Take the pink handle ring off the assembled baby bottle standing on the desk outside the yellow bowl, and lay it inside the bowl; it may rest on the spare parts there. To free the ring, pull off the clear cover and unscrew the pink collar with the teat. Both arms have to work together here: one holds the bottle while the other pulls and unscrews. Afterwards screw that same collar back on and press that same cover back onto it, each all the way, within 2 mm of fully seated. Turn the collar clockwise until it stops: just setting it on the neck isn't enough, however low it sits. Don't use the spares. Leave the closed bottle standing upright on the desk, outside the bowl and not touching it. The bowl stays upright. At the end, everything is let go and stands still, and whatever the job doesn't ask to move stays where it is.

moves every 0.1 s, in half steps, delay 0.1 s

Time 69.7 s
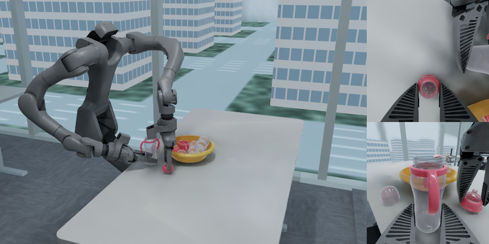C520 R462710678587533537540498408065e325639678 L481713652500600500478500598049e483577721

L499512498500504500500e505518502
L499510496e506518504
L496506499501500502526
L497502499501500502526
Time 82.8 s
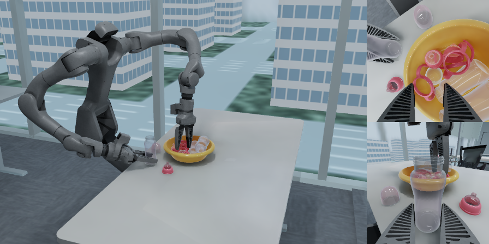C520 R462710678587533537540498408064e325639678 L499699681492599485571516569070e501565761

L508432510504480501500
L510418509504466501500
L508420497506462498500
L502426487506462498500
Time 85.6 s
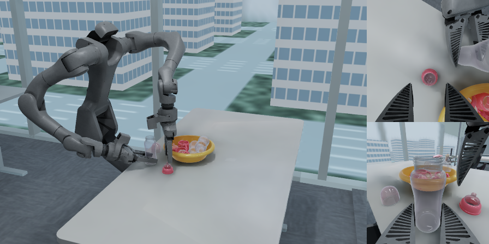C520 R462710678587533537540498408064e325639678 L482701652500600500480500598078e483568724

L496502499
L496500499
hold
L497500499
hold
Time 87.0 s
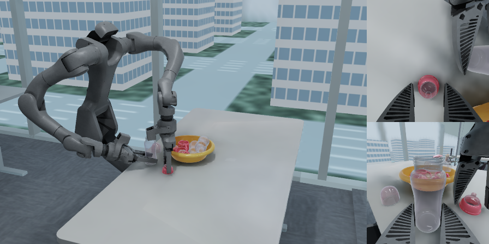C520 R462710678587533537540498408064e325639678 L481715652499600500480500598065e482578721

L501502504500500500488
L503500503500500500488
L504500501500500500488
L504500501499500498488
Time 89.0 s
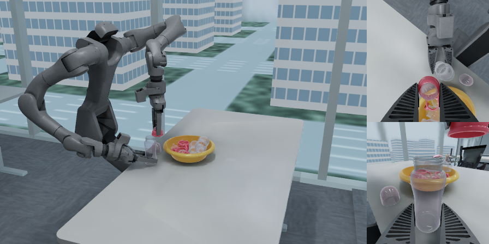C520 R462710678587533537540498408064e325639678 L466672666499600500468500595049e485547737

L480496526500496500500
L472496529
L475498530
L483500523500496500500
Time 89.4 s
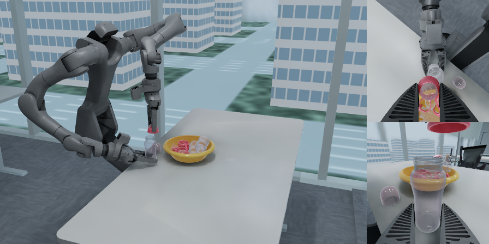C520 R462710678587533537540498408064e325639678 L462671672499600500466500594049e485546740

L488508515
L491516510
L491516510
L493514509502498499500
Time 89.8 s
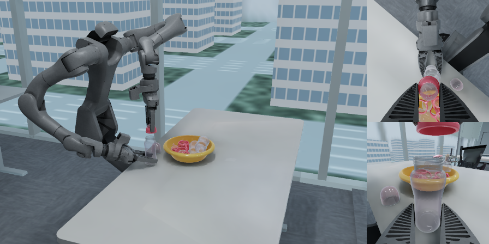C520 R462710678587533537540498408064e325639678 L460672673500600499465500594049e486546740

L494512508
L494512506
L492512507501498502500
L492512507
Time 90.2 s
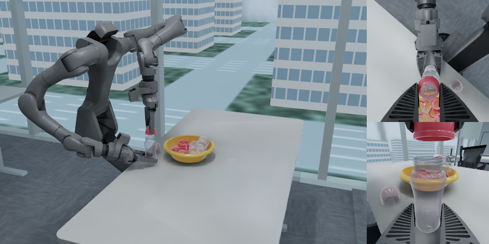C520 R462710678587533537540498408064e325639678 L459675674500600500464500593049e486548739

L496510506
L498506505
L498502505
L499502504
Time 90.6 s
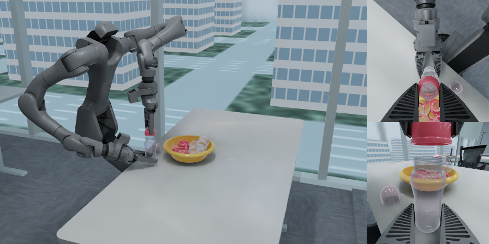C520 R462710678587533537540498408064e325639678 L459676675499600500464500593049e487549739

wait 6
L498504501
L496508499
L494510500
L494506500
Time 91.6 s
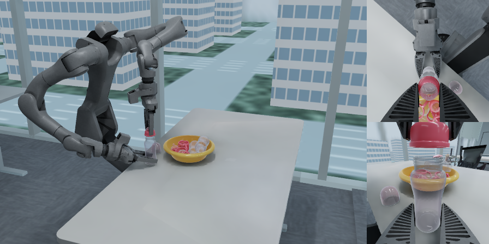C520 R462710678587533537540498408064e325639678 L458677675499600500463500593049e487550739

L496506501
L498510501
L497512499
L497508499e494494494
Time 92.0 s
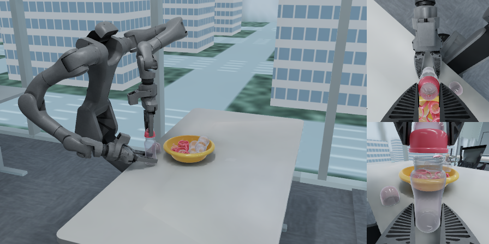C520 R462710678587533537540498408064e325639678 L458679675499600500463500593049e487550738

L496508499e494494494
L496506499
L496504499
L496506499
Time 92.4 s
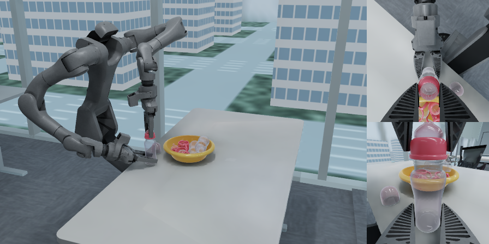C520 R462710678587533537540498408064e325639678 L458680675500600500463500593049e487550738

L497508499
L497508499
L496508499
L496508499
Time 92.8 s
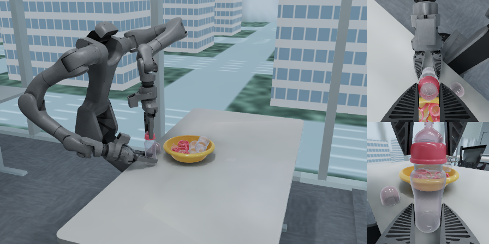C520 R462710678587533537540498408064e325639678 L458682675499600500463500593049e487551737

L497506499
L497506499
L496506499
L500500500
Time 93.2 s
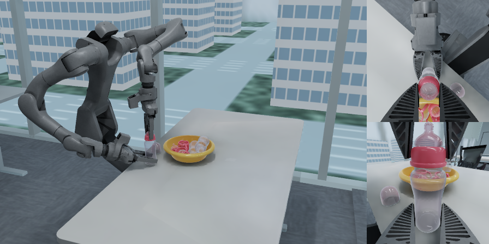C520 R462710678587533537540498408064e325639678 L458683675499600500463500593049e487551737

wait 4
L500500500500508500500
L500498500500516500500
L498498501500528500500
L498500501500538500500
L498498501500540500500
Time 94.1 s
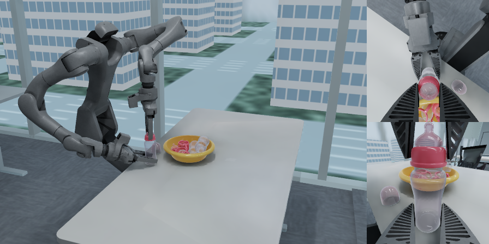C520 R462710678587533537540498408064e325639678 L458682675499600500474500596049e486550738

L500500500500500500500
L500500500500500500500
L498504501500512500500
L498498501500506500500
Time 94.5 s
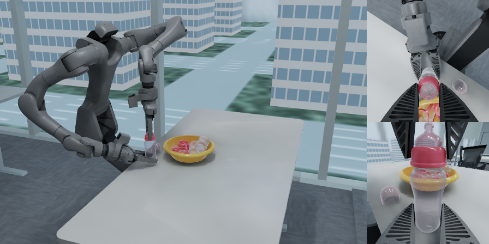C520 R462710678587533537540498408064e325639678 L458683675499600500478500598049e486549738

hold
L500498500500510500500
L500498500500518500500
L498498501500530500500
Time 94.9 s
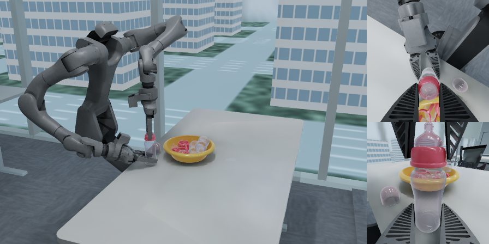C520 R462710678587533537540498408064e325639678 L458683675499600500484500599049e486549738

L498498501500538500500
L498496501500540500500
L498494501500540500500
L499494503500540500500
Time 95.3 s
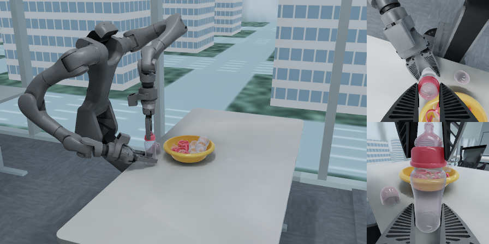C520 R462710678587533537540498408064e325639678 L458682675499600500511500599049e485547739

L499496503500540500500
L499496503501540502500
L499496503501540502500
L499496503500540500500
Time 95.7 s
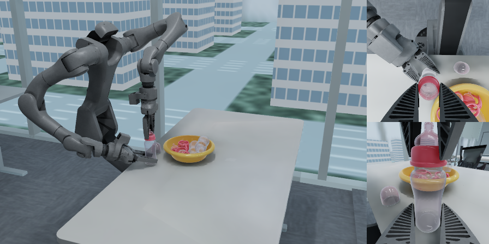C520 R462710678587533537540498408064e325639678 L458682675499600500538500592049e486546740

L499496503500540500500
L499496503502540499500
L501496502502540499500e488492491
R497504499 L501498502500540500500e488492491
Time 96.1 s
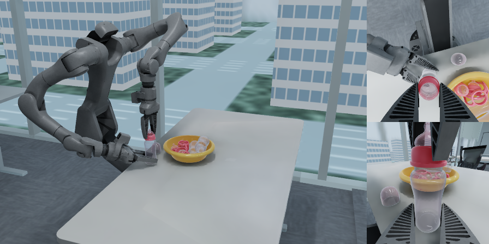C520 R462710678587533537540498408064e325639678 L458682676499600501562500578049e485546739

L501498502500542500500
L501498502500542500500
R497504499 L501498502500540500500
R497504499 L501498502500540500500
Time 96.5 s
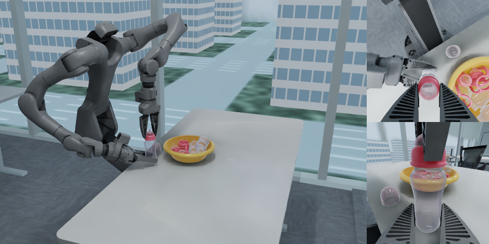C520 R462710678587533537540498408064e325639678 L458682676499600500582501557049e485546738

R497504499 L500500500500540500500
R497504499 L500500500502534499500
L498498501502528499500
L500498500500526500500
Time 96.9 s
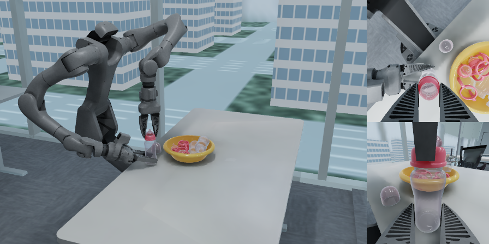C520 R462710678587533537540498408064e325639678 L459682676499600501593500537050e485548737

L500500500500500500500
L500500500500500500500
L502498499
hold
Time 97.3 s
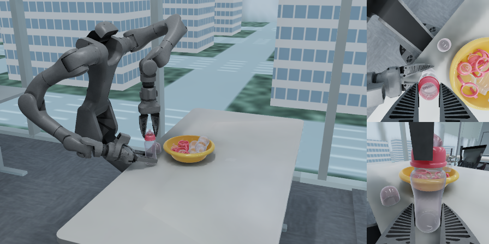C520 R462710678587533537540498408064e325639678 L458682676499600501594500533049e485548736

hold
hold
L502498499500502500527
L502498499500502500527
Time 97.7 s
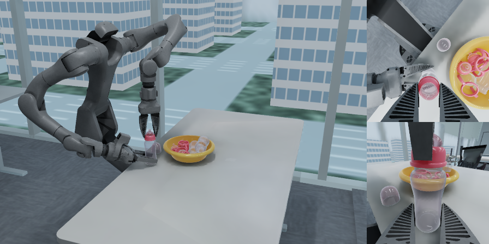C520 R462710678587533537540498408064e325639678 L458682676499600501595501532060e485548736

L502500499500500500515
hold
hold
hold
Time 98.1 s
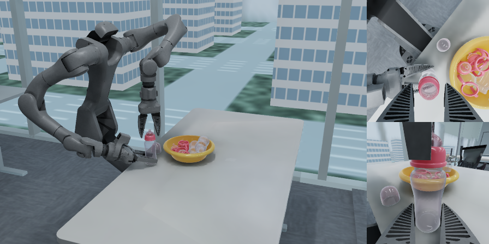C520 R462710678587533537540498408064e325639678 L458682676499600501595501532074e484548737

hold
L500480500
L500462500500496500500
L503446503499482498500
L506442504501468497500
L510452518499462498500
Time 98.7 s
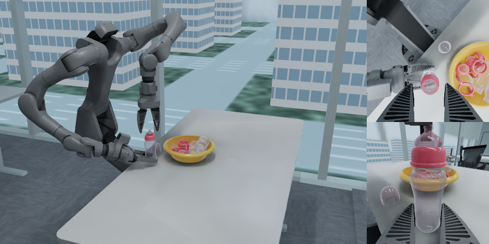C520 R462710678587533537540498408064e325639678 L458673676498600501590501544074e483542741

L513466531499462496500
L516486552501462496500
L516500562501462497500
L514504569500464500500
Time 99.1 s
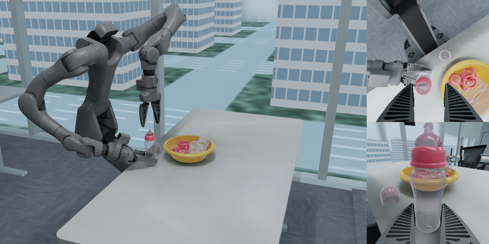C520 R462710678587533537540498408064e325639678 L460670684499600501577500564074e482536748

L511504568500468500500
L509502554499476498500
L509510554499476498500
L509520562500472500500
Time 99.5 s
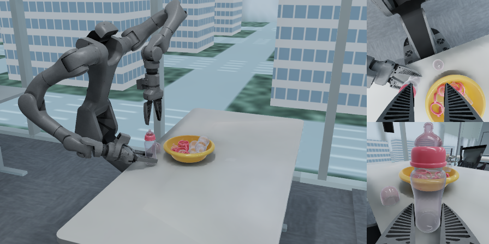C520 R462710678587533537540498408064e325639678 L462672698500600501561500579074e484532760

L507520555500474500500
L504536537498474501500
L504556528500472500500e529534503
L502556523500476500500e530540494
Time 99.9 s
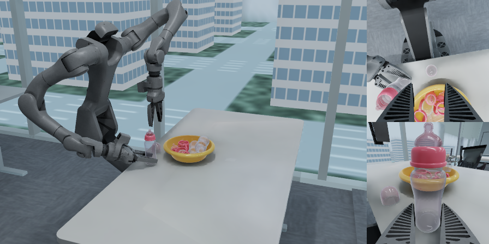C520 R462710678587533537540498408064e325639678 L464680707500600500544500590074e486535765

L496560514500476500505
L497560503500478500505
L494556506503480501500
L494540506503484501500
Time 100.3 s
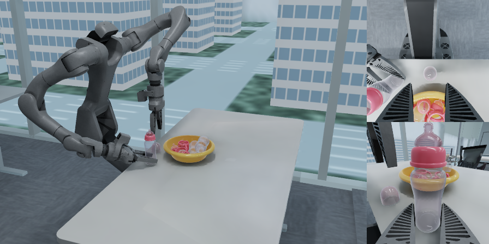C520 R462710678587533537540498408064e325639678 L464690708500600499531500595078e491541761

L497532503500486500500
L497530503500486500500
L496526506503488501500
L496520508503490501500
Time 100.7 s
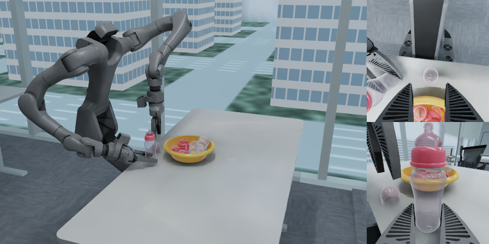C520 R462710678587533537540498408064e325639678 L464696708500600499522501598078e493547758

L498516505502492499500e510522499
L498514505502494499500e510520499
L496514506501494502500
L499512504501494502500
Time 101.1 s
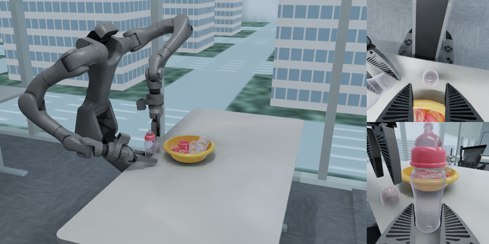C520 R462710678587533537540498408064e325639678 L464700709500600500516500599078e495551757

L501512502500494500500
L501510502
L499506504
L499502504
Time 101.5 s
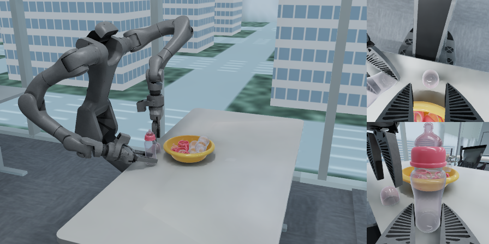C520 R462710678587533537540498408064e325639678 L464701708500600500514500599078e496553756

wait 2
L499522504
L500542506502498499500
L501552504502498499496
L499556503
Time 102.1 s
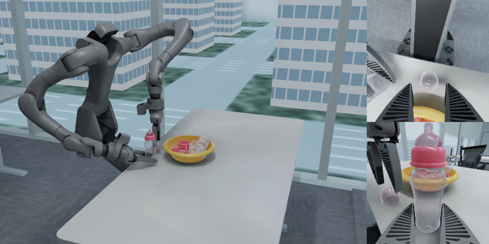C520 R462710678587533537540498408064e325639678 L464708709500600501513499599077e497557754

L499544503500500500494
L498530501
L500514500500500500488
L500504500500500500488
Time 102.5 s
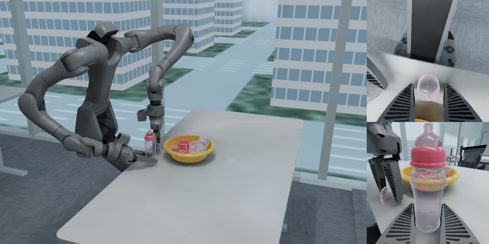C520 R462710678587533537540498408064e325639678 L464715710500600501512499599067e498563751

L501500497500500500488
L501500497500500500488
L502500499500500500488
L500500500500500500488
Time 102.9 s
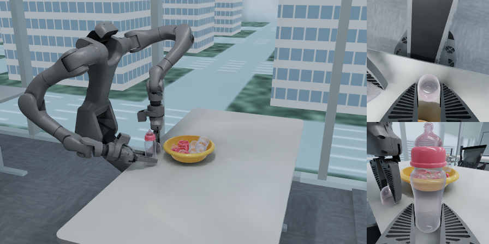C520 R462710678587533537540498408064e325639678 L464715710500600501512499599053e498563751

L500500500500500500488
L500500500500500500494
L500500500500500500494
L500482500500500500494
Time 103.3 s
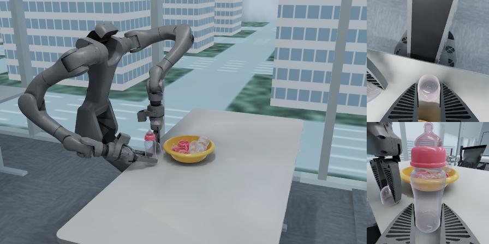C520 R462710678587533537540498408064e325639678 L464715710500600501512499599053e498562751

L500464500500500500504
L499438504
L499420504
L503402503e487436560
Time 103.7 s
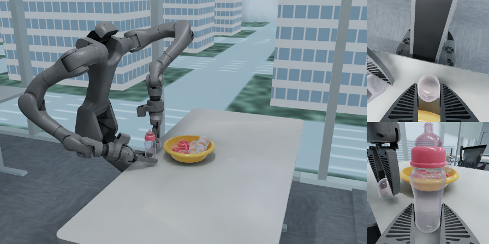C520 R462710678587533537540498408064e325639678 L464704709500600500512500599053e496555757

L505388502e483434572
L503384503
L503382501
L500394475
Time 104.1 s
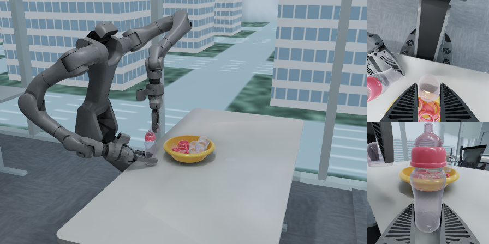C520 R462710678587533537540498408064e325639678 L463680709499600501512499599053e492543766

L497406448
L494444436
L494478434
L487492434
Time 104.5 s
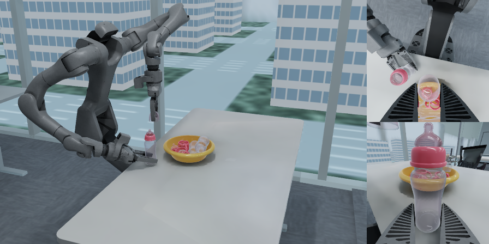C520 R462710678587533537540498408064e325639678 L463667696500600500512500599053e488536765

L487496458
L487498458
L486498443e478494444
L486498448e475492447
